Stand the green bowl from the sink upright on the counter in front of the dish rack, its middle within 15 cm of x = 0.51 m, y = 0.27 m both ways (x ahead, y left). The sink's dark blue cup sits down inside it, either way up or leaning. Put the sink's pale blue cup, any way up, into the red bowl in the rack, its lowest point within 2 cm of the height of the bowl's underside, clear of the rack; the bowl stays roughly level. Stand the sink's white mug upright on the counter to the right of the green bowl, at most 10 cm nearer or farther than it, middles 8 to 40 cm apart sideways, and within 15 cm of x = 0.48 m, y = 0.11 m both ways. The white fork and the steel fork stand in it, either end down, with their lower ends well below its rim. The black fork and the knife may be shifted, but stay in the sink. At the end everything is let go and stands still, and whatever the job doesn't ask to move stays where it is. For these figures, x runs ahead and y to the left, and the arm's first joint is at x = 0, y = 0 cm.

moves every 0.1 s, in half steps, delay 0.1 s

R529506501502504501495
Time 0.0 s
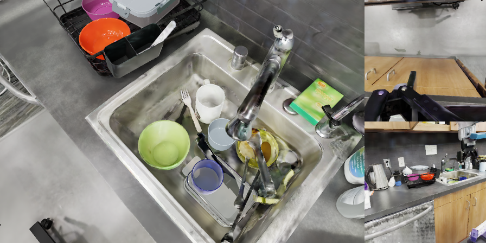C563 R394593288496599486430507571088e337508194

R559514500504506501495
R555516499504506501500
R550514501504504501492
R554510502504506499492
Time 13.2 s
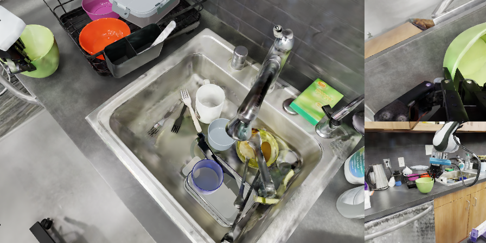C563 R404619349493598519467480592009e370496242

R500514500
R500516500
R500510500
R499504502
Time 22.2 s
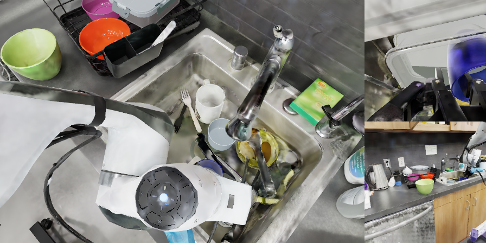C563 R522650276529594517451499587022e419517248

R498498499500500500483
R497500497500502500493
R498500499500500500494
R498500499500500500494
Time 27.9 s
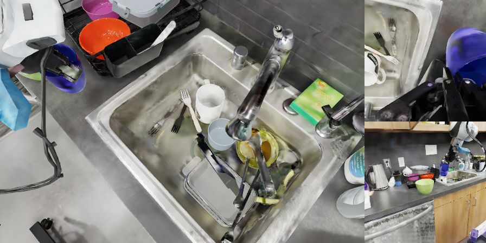C563 R447596326509592539416486552006e361495226

R440480550503490503495
R464486528502494501495
R471488524502494501494
R461488536502492501494
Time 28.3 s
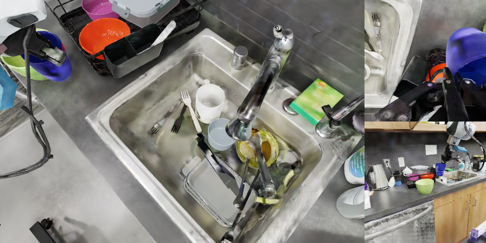C563 R438593333506591540413485547006e359495226

R441482553503490503494
R468490530
R473494527502494501495
R463494538502492501495
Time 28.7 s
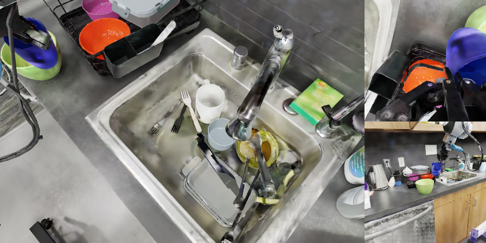C563 R430591341503591542411484542006e359495226

R442488557504490501495
R469494532504494501495
R474502528504492501494
R463508538504488501495
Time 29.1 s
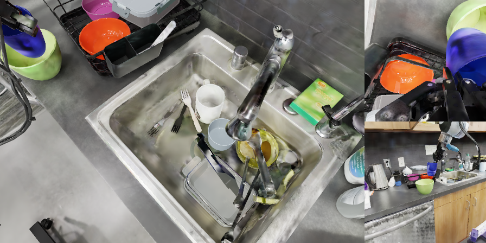C563 R422589349500590543409483537006e360495228

R444506556503488503495
R455526549502488501495
R466542540501488498495
R479536525503492499494
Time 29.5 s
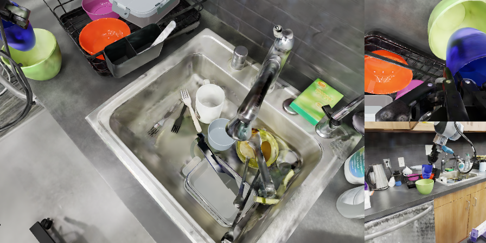C563 R413593358496590544406482528006e363495232

R487542515496498492495
R492550506491498489494
R489560507488500486495
R494550511491502489494
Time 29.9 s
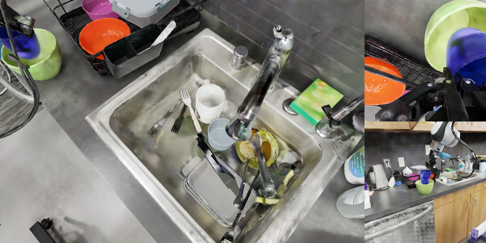C563 R409603361499592540404488526006e366495238

R501534504493502489495
R497530503494500492494
R497528503496500492494
R499522504495500494494
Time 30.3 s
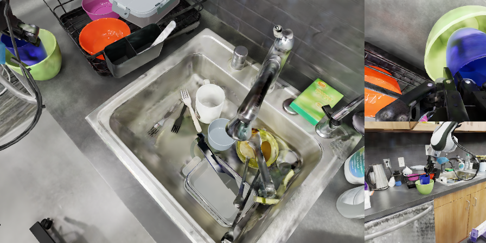C563 R408611362505593535404495527006e369496244

R499512502
R499510502
R502510501
R500516500
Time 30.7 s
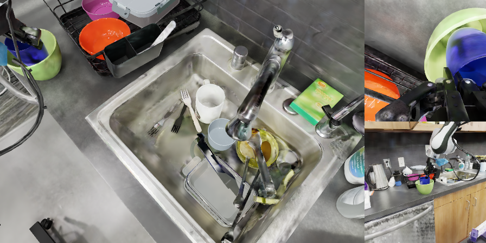C563 R408613362507594533404498527006e371497246

R500516500499500497494
R500514500
R499508502
R500504500
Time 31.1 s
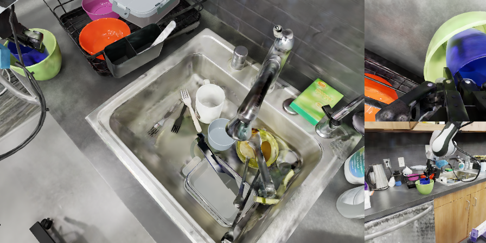C563 R408616362508594533404499527006e372497247

hold
hold
hold
R500502500500500500514
R500502500500500500514
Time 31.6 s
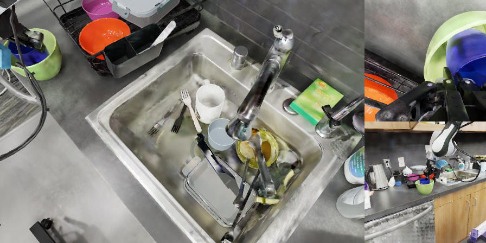C563 R408616362508594533404499527006e372497248

R500502500500500500514
hold
hold
hold
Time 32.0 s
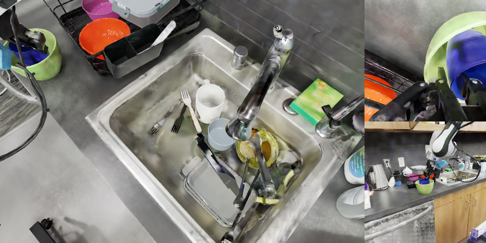C563 R408617362508594533404499527020e372497247

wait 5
R497470489
R495440477
R508428461498502499500
R525442453497506501500
R549476457497508503505
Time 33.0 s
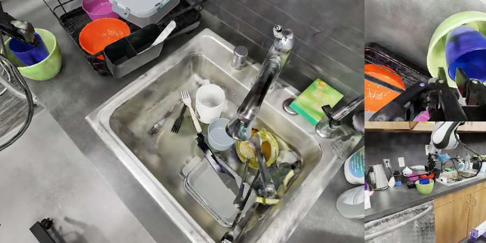C563 R409606358509594532404500529020e366495239

R559490460497506503505
R556492461497506501500
R533492475
R532496472497502501500
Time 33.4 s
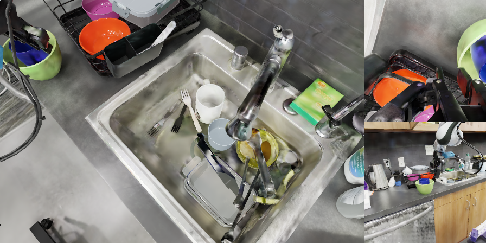C563 R421603350510595530406499534025e365495236

R542502467497504501500
R564502457497506501500
R538500472
R531504476499502502505
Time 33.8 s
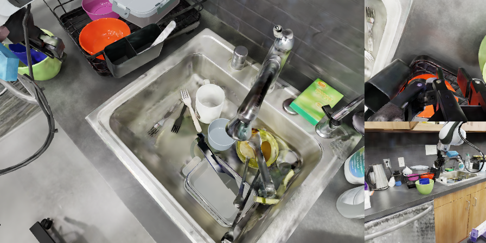C563 R431603343511595528407500537025e366495235

R543506472499506502505
R565510460497506501500
R541506477
R535506482497502501500
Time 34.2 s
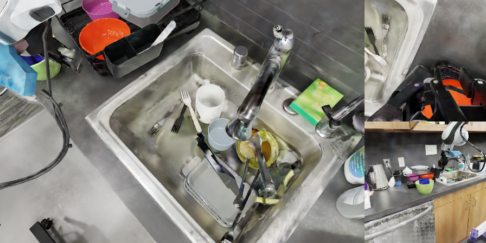C563 R441605337512596527409500541030e368495235

R546510475497506501500
R568516465497506501500
R543510482
R539508489499502502505
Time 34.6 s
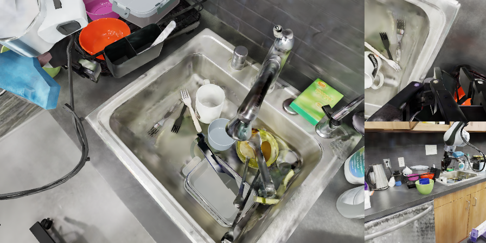C563 R451607331512596524410500544030e372495237

R547512484497506501505
R569520474497508501500
R546516487
R540512498499502502500
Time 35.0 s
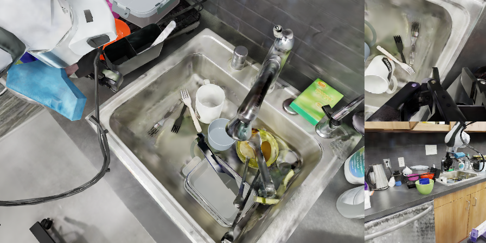C563 R462610327513597522412500548035e378496240

R550514501497504501500
R573522496497506501500
R547516498
R539514508497502501505
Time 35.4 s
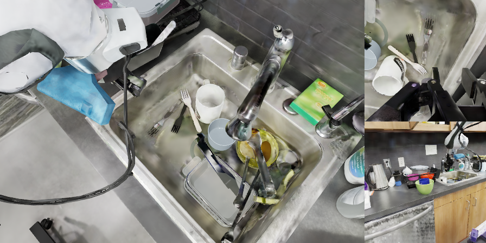C563 R473614327513597521414500551035e386499245

R548516515497506501505
R569528520497508501500
R546520513
R538514518497502501500
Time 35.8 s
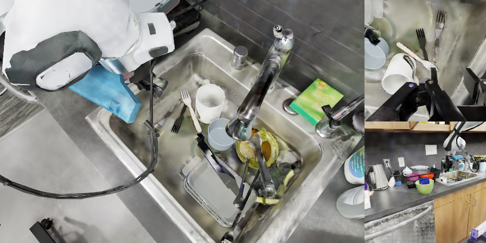C563 R483618329513597519416501554040e394503250

R543516522497504501500
R564532531497506501500
R544526520
R535518522497504501500
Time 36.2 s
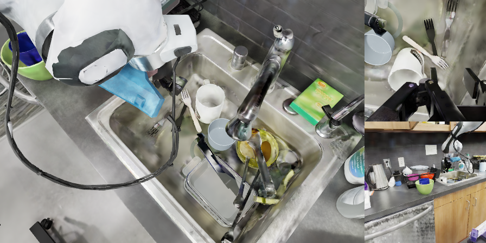C563 R493623334513598518418501557040e402508256

R540518527497506501500
R558534535496506501500
R540528525
R533522523497504501500
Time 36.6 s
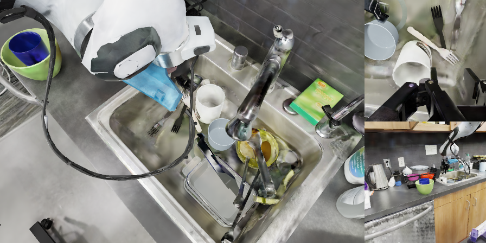C563 R502628339513598516420501560040e409516262

R530520524497506501500
R539532529496504501500
R534532525496504501500
R517510514
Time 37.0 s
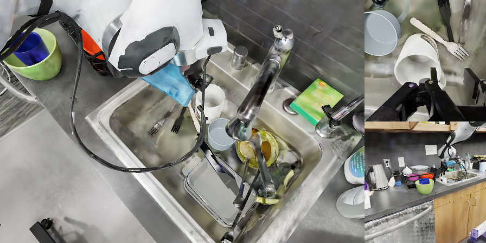C563 R508634344513598513422502562040e415523267

R512506508
R508514509500502500500
R511520512
R509514511
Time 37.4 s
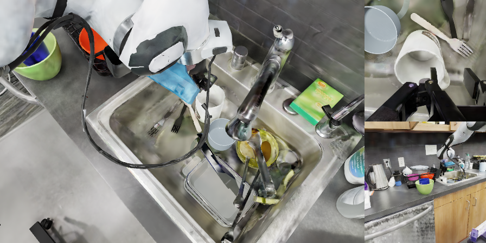C563 R511637346513598513423502564040e417527269

R508506509498502499500
R506508506
R506510508
R506512506
